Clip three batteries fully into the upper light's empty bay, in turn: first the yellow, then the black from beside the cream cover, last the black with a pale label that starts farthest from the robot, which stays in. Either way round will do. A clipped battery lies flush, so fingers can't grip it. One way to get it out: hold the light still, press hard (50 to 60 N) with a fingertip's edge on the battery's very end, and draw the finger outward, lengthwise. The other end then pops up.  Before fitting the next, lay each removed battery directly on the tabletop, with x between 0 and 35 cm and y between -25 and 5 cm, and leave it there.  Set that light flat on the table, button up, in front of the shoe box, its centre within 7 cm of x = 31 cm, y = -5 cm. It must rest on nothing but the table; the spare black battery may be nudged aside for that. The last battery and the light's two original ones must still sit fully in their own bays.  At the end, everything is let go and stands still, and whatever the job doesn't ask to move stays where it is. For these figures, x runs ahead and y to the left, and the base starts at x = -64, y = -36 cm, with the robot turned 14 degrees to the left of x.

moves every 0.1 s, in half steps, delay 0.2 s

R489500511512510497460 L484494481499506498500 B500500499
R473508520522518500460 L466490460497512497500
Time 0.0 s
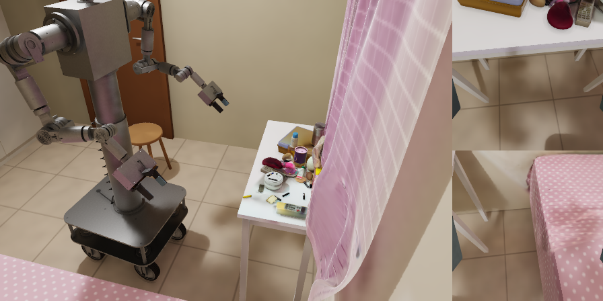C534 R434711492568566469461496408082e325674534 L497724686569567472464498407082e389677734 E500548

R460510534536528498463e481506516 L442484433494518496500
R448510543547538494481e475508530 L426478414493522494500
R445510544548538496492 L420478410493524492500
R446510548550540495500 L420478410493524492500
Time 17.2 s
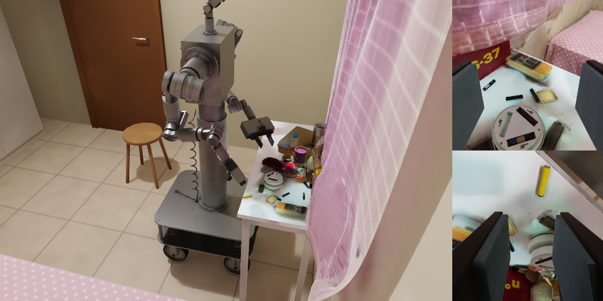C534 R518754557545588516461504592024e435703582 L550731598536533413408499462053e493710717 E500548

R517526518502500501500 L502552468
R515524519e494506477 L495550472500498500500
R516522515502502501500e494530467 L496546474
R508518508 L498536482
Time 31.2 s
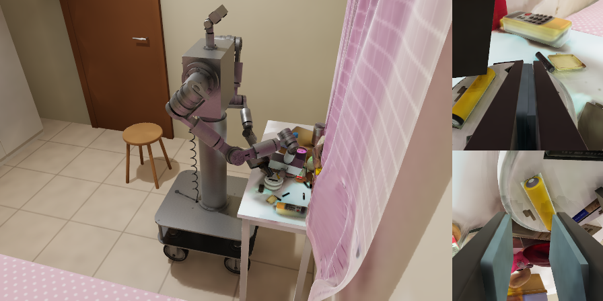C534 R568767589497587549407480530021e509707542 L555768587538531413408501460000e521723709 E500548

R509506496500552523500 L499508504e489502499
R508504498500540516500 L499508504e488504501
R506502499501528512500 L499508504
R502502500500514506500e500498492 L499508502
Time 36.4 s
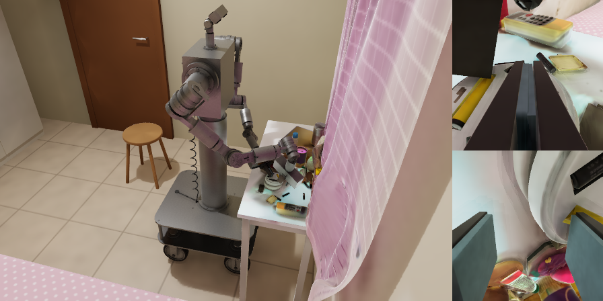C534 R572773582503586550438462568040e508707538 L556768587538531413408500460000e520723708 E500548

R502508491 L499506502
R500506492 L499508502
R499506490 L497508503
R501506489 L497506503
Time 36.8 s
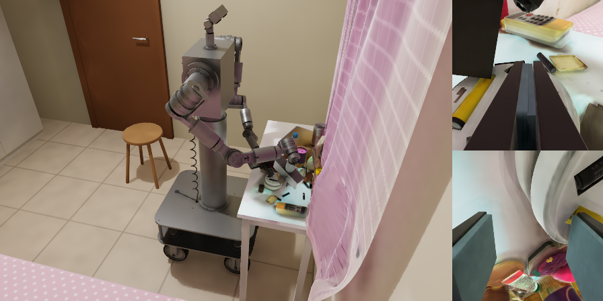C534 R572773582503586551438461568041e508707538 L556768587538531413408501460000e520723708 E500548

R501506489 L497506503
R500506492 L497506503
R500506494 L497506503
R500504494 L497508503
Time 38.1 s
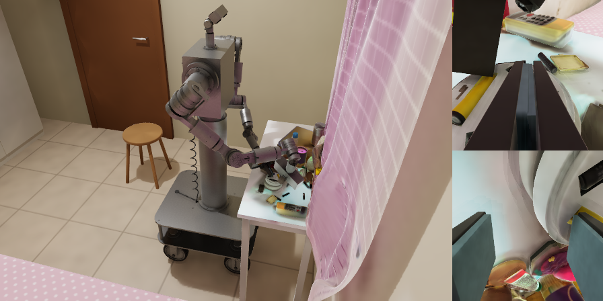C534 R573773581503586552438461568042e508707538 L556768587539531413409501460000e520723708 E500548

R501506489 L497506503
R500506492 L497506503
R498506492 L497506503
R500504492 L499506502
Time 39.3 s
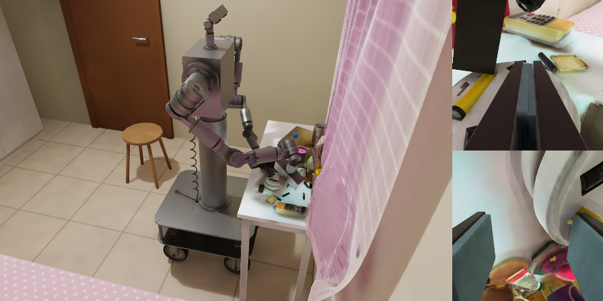C534 R573773581503585552438461568042e508707538 L556768587539531413409500459000e520723709 E500548

R499504494 L499506502
R498504492 L499506502
R498506492 L497508503
R499506494 L497506503
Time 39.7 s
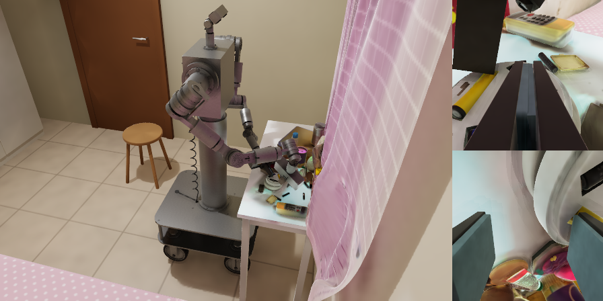C534 R573773581503585552438461568042e508707538 L556768587539531413409501459000e520723708 E500548

R499506494 L497506503
R497488503498500499477 L497508503
R495470512498500499477 L497508503
R490468519499486494490 L499506502
R488466526501474487500 L499506502
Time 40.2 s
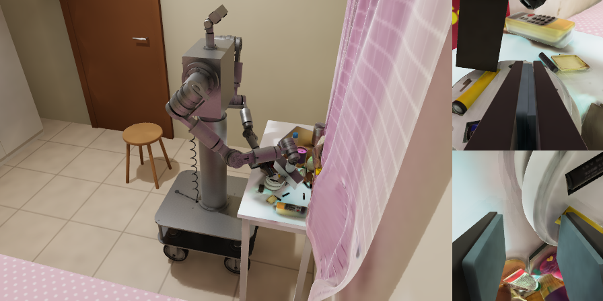C534 R572772581503586551438462569026e508707537 L556768587539531413409501459000e520723708 E500548

R484478527501456479500 L497506503
R482492527501442473500 L497506503
R482496527501440473500 L497508503
R482494525501438473500 L499508502
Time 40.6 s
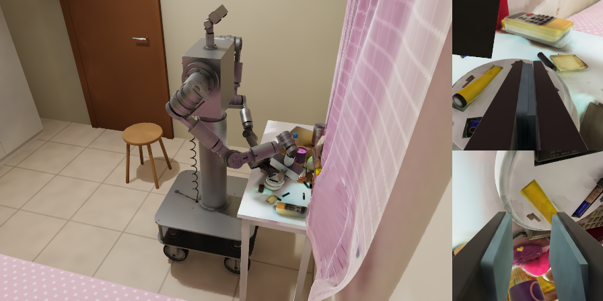C534 R569767585501586550417472549020e507708537 L556768587539531413408501460000e520723709 E500548

R485500531501438473500 L499506502
R487508538501440473500 L497506503
R491508531501456479500 L497506503
R495506522501470487500 L499508502
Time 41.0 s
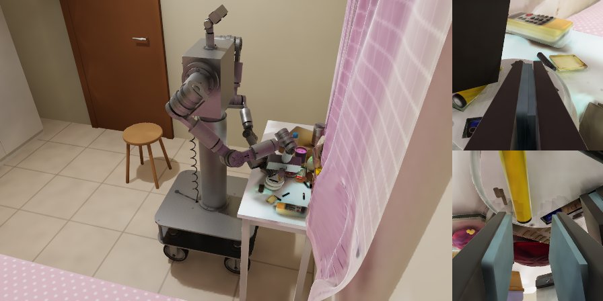C534 R565767592495586550400493503020e508707538 L556768587538531413408501460000e520723708 E500548

R499504511500486494500 L499508502
L499506502
L499506502
L499506502
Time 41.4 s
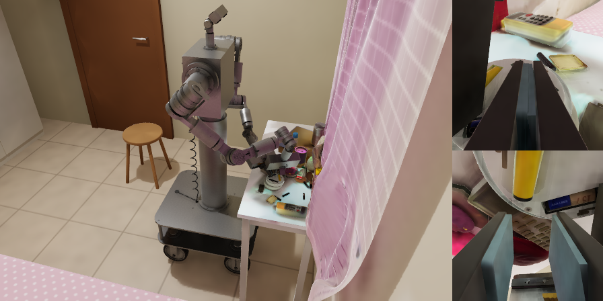C534 R564767596493586550401501484020e509706541 L556768587538530413408501460000e520723708 E500548

L499508502
L497508503
L497506503
L499506502
L499506502
L499506502
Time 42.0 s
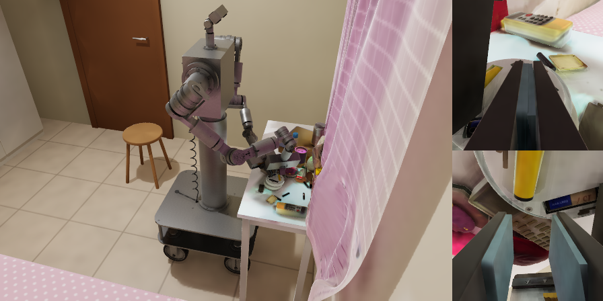C534 R564767596493586550401501484020e509706540 L556768587538531413408501460000e520723708 E500548

R501500498500502500500 L499506502
R503500495500506502500 L497508503
R503502495500508502500 L499508502
R503502495500508500500 L499506502
R503500495500508500500 L499506502
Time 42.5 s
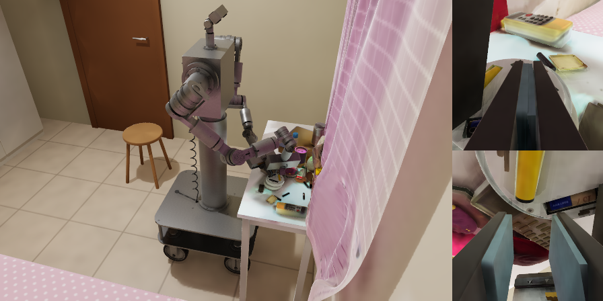C534 R564767596494586550401501486020e509706540 L556768587538531413408501460000e520723708 E500548

R503500495500508500500 L499506502
R503502495500508500500 L497508505
R502502493500508500500 L497508505
R502502493500508500500 L499506502
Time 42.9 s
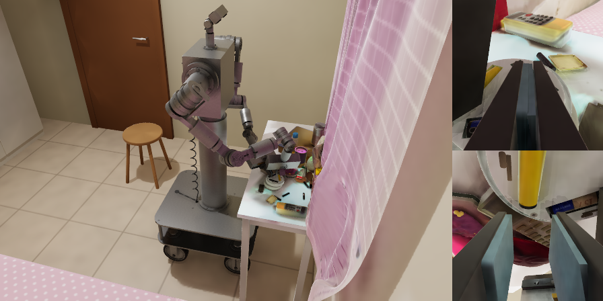C534 R565767595497586550400501493020e508707539 L556768587538531413408501460000e520723708 E500548

R503502495500506502500 L499506502
L499506502
L499508502
L499508502
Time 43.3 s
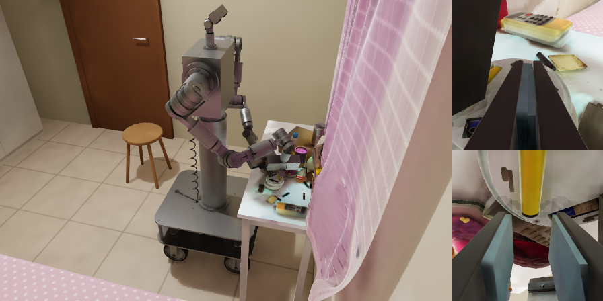C534 R566768593499586550400500497020e506708538 L556768587538531413408501460000e520723708 E500548

L499506502
L499506504
L499506504
L497508503
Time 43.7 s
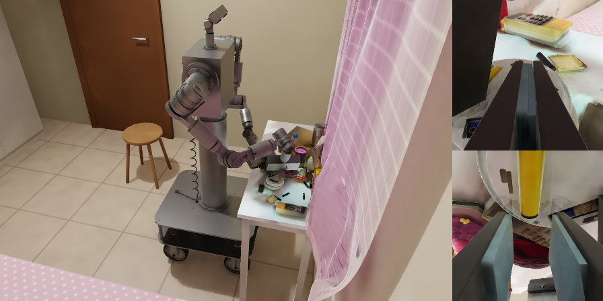C534 R566768593499586550400500497020e506708538 L556768587538531413408501460000e520723708 E500548

L497508503
L499506502
R500502500 L499506502
R499506502 L499506502
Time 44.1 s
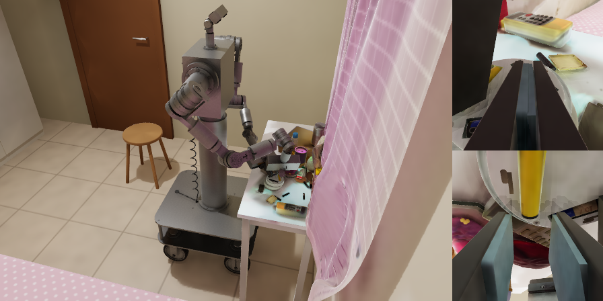C534 R566768593499586550400500497020e506708538 L556768587538531413408501460000e520723708 E500548

R499506502 L499506502
R500506502 L499508502
R500506502 L499508502
R499506502 L499506502
R500506500 L499506502
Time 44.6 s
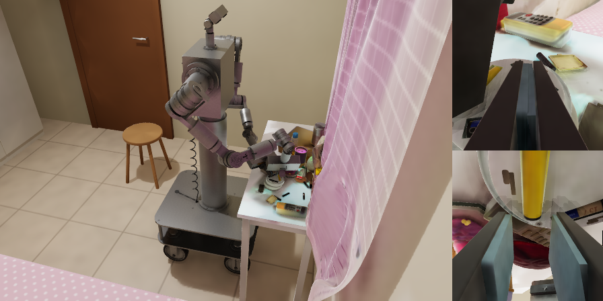C534 R566768594499586551400500498020e507708539 L556768587538530413408501460000e520723708 E500548

R500506500 L497506503
R500504500 L497506505
R500504500 L499508504
R500506502 L499508502
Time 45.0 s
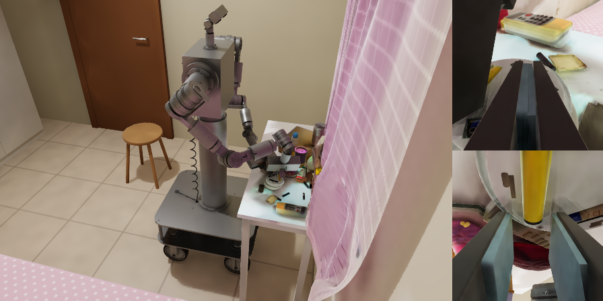C534 R566769594499586551400500498020e506708539 L556768587538531413408501460000e520723708 E500548

R500506502 L499506502
R500500500 L499506502
R500500500 L499506502
L499506502
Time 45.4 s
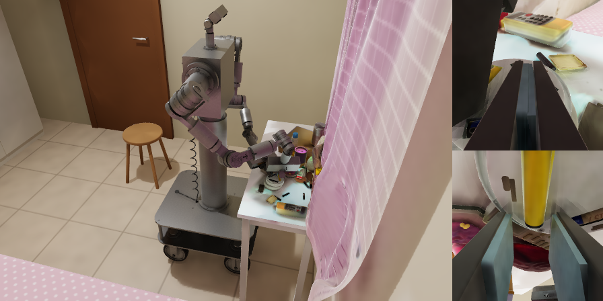C534 R566770594499586551400500498020e506708539 L556768587538531413408501460000e520723708 E500548

R500500500 L499506502
R500498498 L497508503
L499508502
R500500500500500500480 L499506502
R500500500500500500480 L499506502
R500502500500500500492 L497506503
R500502500500500500492 L497506503
R500500500500500500492 L499508502
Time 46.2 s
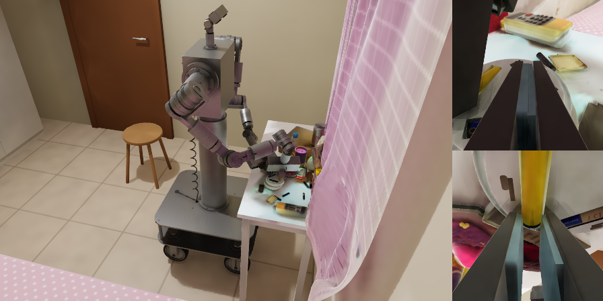C534 R566770594499586551400500498009e506708539 L556768587538531413408501460000e520723708 E500548

L499506502
L499506502
L499508502
L499506502
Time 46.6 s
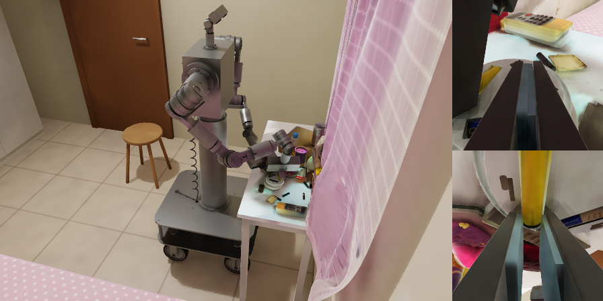C534 R566770594499586551400500498009e506708539 L556768587538531413408501460000e520723708 E500548

L499506502
L497508505
L497506503
L499506502
L499508504
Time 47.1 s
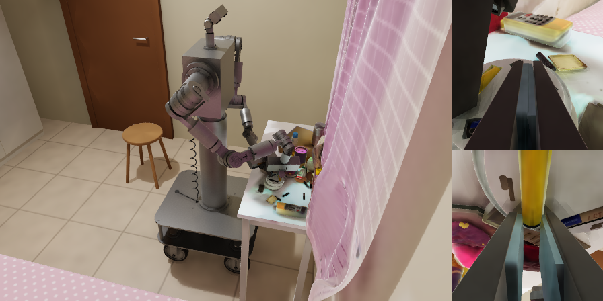C534 R566770594499586551400500498009e506708539 L556768587538531413408501460000e520723708 E500548

L499506502
R498484500 L499506502
R498466500 L499508502
R504470484500526502492 L499506502
R509478469499550504492 L499506502
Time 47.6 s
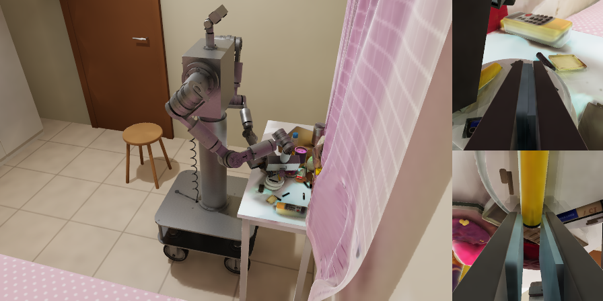C534 R565768594499586550400500498009e505709538 L556768587538531413408501460000e520723708 E500548

R504492460498558507492 L499506502
R506500457497562505492 L497506503
R496502460497562505492 L499508504
R487502464500562506492 L499508504
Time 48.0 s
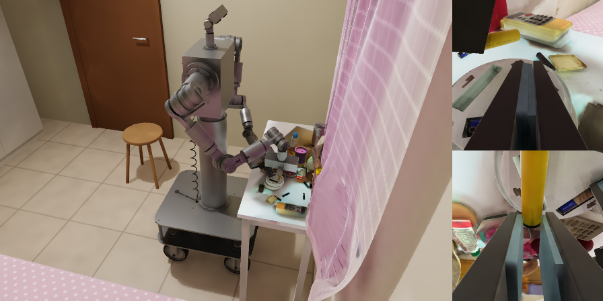C534 R567763587514587546407496536009e498713535 L556768587538531413408501460000e520723708 E500548

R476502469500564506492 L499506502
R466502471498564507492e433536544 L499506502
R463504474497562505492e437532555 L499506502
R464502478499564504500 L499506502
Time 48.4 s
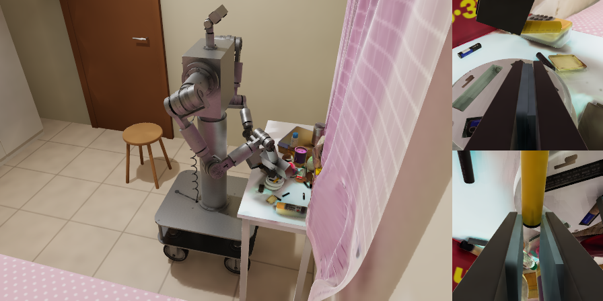C534 R564763578531589533436494577004e485720538 L556768587538531413408501460000e520723708 E500548

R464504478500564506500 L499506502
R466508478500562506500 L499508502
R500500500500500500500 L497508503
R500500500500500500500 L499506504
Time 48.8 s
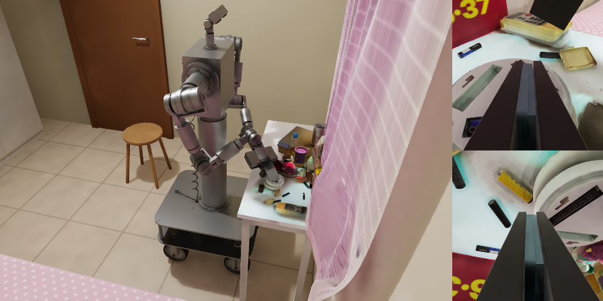C534 R557764571539591513483494598000e474725548 L556768587538531413408501460000e520723708 E500548

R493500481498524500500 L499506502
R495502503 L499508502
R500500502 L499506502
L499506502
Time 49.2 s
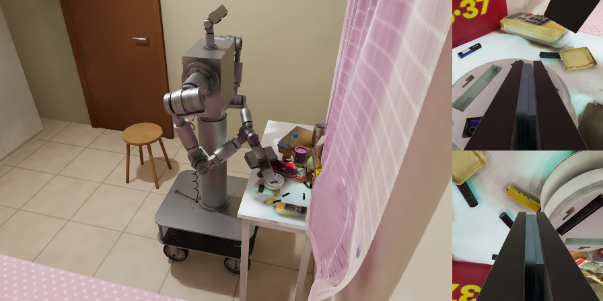C534 R556764570539592510489494599000e472726551 L556768587538531413408501460000e520723708 E500548

L499508504
R502490500499492502518 L499508504
R502480500497484505518 L499506502
R509498494492464508508 L499506502
R514520490486446512500 L499506502
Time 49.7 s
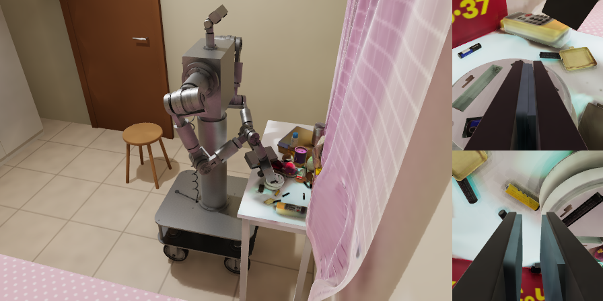C534 R556763570537592511485494599014e475725549 L556768587538531413408501460000e520723708 E500548

R515524484486446512500 L497508503
R513524486487446514500 L497508503
R513526486487444514500 L499506502
R515526486486444512500 L499506504
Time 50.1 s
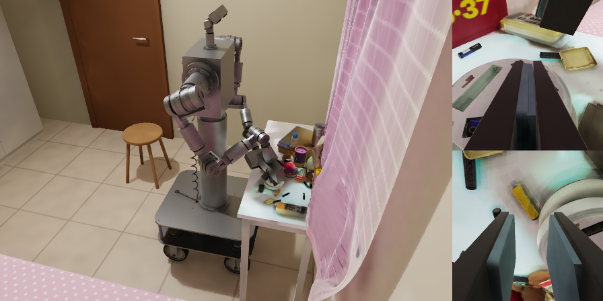C534 R558766569523596515448499585018e485721542 L556768587538531413408501460000e520723708 E500548

R513530486488450511500 L499506504
R512536489488456511500 L499506502
R507534494493478506500 L499508502
R504532501 L499508502
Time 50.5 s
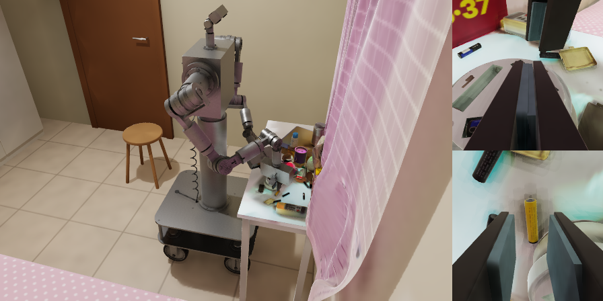C534 R560773566508599512418500557018e496716537 L556768587538531413408501460000e520723708 E500548

R500518502 L499506502
R498504500 L497506503
L497508503
L499506502
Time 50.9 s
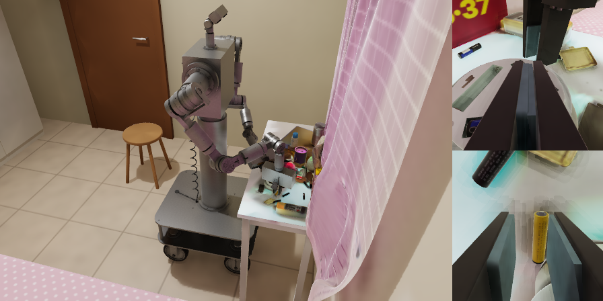C534 R561778566506599511415499552018e498714537 L556768587538531413408501460000e520723708 E500548

L499506502
L499508504
L499506502
L499506502
R498502499 L499506502
R496504499 L499508502
R496506499 L499508504
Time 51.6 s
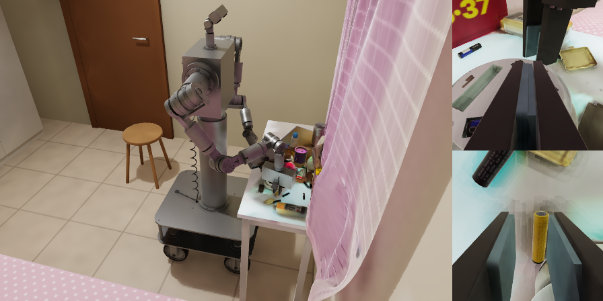C534 R561778566506599511415499552018e498714537 L556768587538531413408501460000e520723708 E500548

R498506499 L499506502
R498506499 L497506503
R498504499 L499506502
R496504499 L499508504
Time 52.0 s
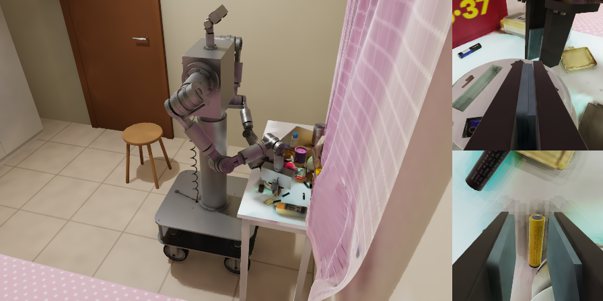C534 R561779566506599511415499552018e497715537 L556768587538531413408501460000e520723708 E500548

R496506499 L499506504
R498506499 L499506502
R498506499 L497508503
R496506499 L499506502
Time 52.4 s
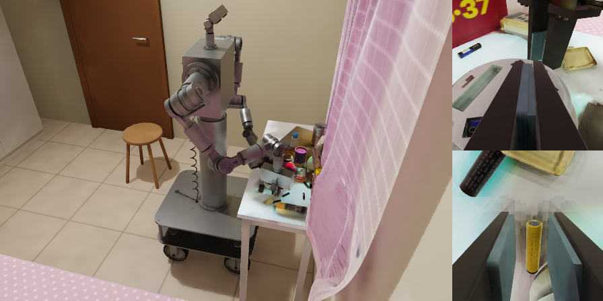C534 R560780566506599511415499552018e496715537 L556768587538531413408501460000e520723708 E500548

R498506499 L499506502
R500506500 L499508502
R500506500 L499506502
R500506500 L499506502
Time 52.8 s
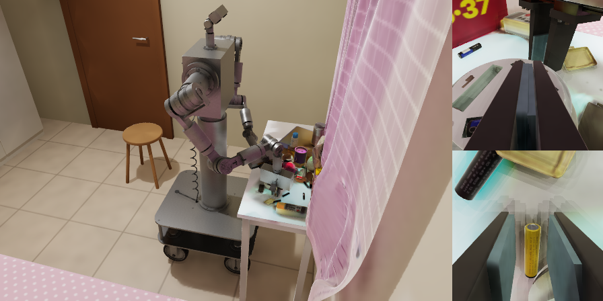C534 R560781566506599511415499552018e496715537 L556768587538531413408501460000e520723708 E500548

R500506500 L499508502
R500508500 L499506502
R500506500 L499506504
R498506500 L497506503
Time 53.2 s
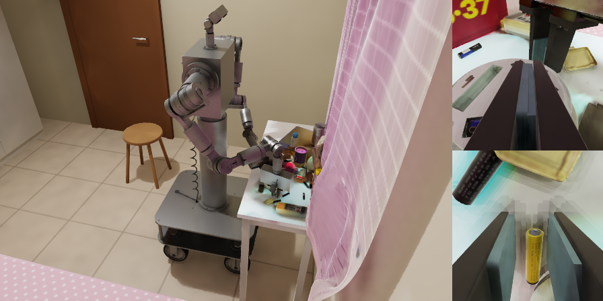C534 R560782566506599511415499552018e496715537 L556768587538531413408501460000e520723708 E500548

R498506500 L497508503
R500506500 L499508502
R500506500 L499506502
R500506500 L499506502
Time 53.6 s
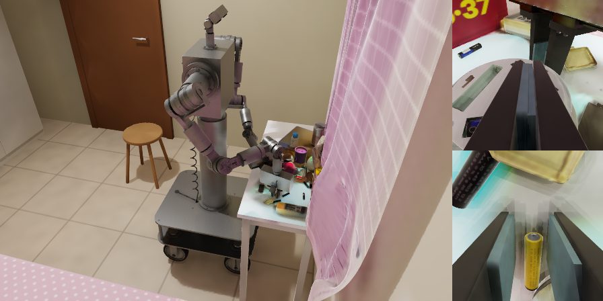C534 R560783566506599511415499552018e495716538 L556768587538531413408501460000e520723708 E500548

R500506500 L499506502
R500506500 L499506504
R500500500 L499508504
R500500500 L499508502
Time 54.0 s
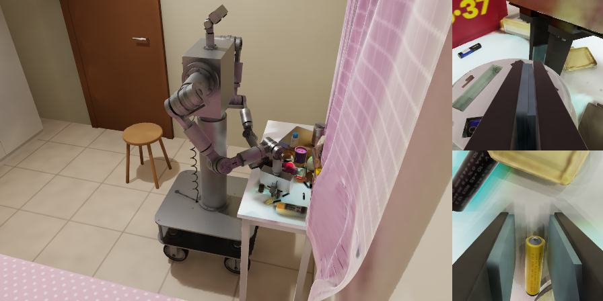C534 R560784566506599511415499552018e495716538 L556768587538531413408501460000e520723708 E500548

L497506503
R500500500 L497506503
R498498500 L499506502
R498496499 L499506502
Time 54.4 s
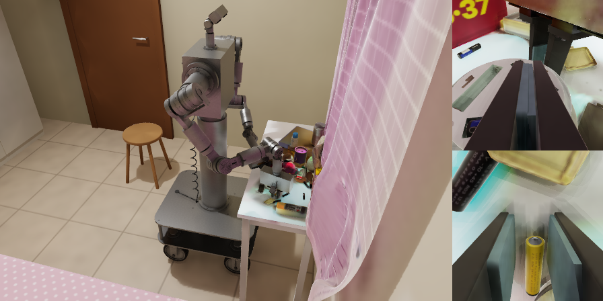C534 R560784566507599511415500552018e495716538 L556768587538531413408501460000e520723708 E500548

L499508502
L499508502
L499506502
L499506502
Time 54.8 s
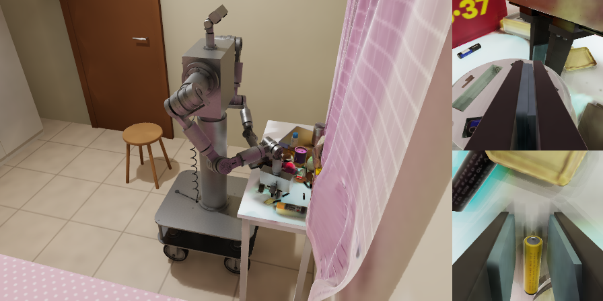C534 R559784566506599511415500552018e495716538 L556768587538531413408501460000e520723708 E500548

L497506503
R500502500500500500482 L497506503
R500502500500500500482 L499508504
R500500500500500500492 L499508502
R500500500500500500492 L499506502
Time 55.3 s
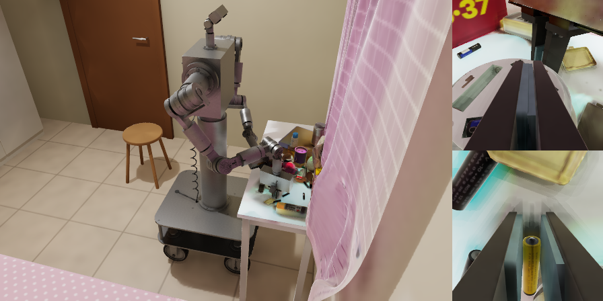C534 R559783566507599511415500552009e495716538 L556768587538531413408501460000e520723708 E500548

R500502500500500500492 L499506502
L499506502
L499506502
L499508504
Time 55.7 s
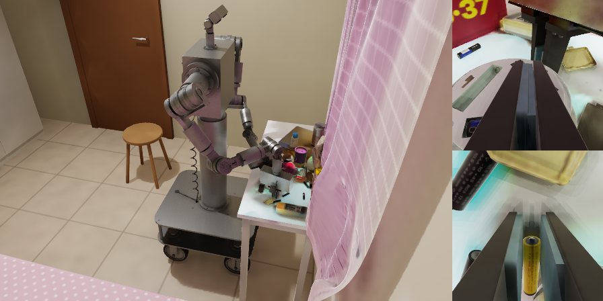C534 R559783566507599511415500552009e495716538 L556768587538531413408501460000e520723708 E500548

L499506504
L499506502
L499508502
L497508503
L499506502
L499506502
R501494498 L499506502
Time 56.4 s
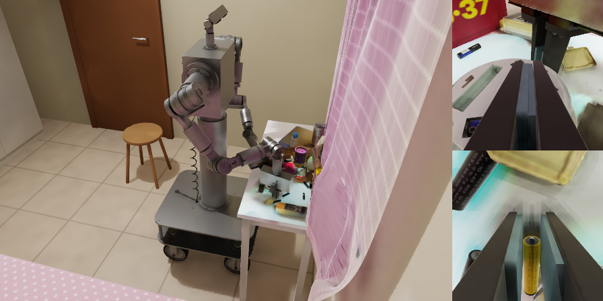C534 R559783566507599511415500552009e495716538 L556768587538531413408501460000e520723708 E500548

R502488493 L499506504
R501472489 L497508505
R500456485 L499508502
R481458480500508500492 L499506502
R459462477500518498492 L499506502
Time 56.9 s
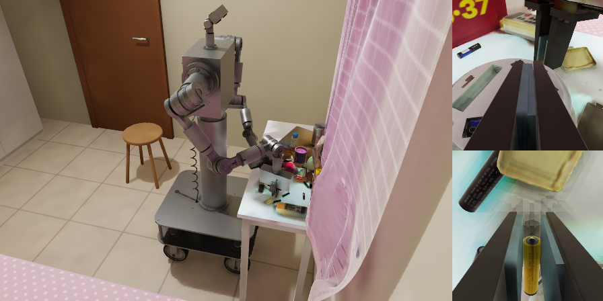C534 R559779564506599511414499552009e494716536 L556768587538531413408501460000e520723708 E500548

R427488471500530500492 L499506502
R402510463500540500492 L499506502
R401522465500538500492 L499506502
R410530469500532500492e394528506 L499508502
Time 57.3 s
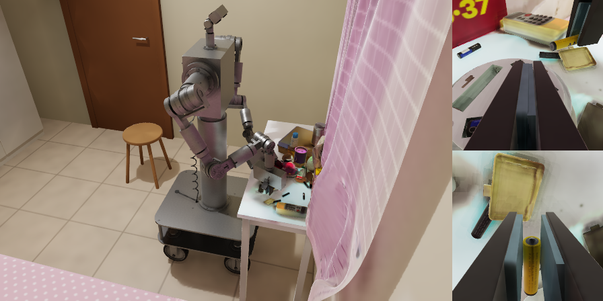C534 R548773558509599509425500567009e485719532 L556768587538531413408501460000e520723708 E500548

R441538478500516502492e426516508 L499508502
R467546492 L499506502
R487532497 L499506504
R494518500 L499506504
